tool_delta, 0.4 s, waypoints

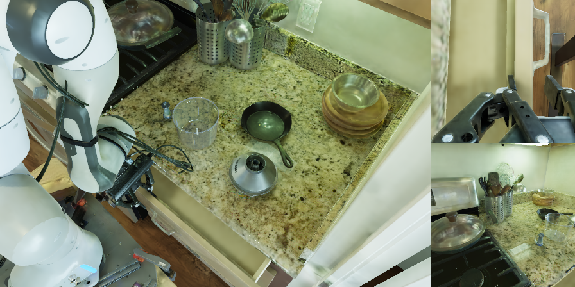R -202 906 417, 43 89 -16, -63 16 -76, 38. Camera 852, 0 83 56, 100 0 0

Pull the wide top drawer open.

R495539492484498494501
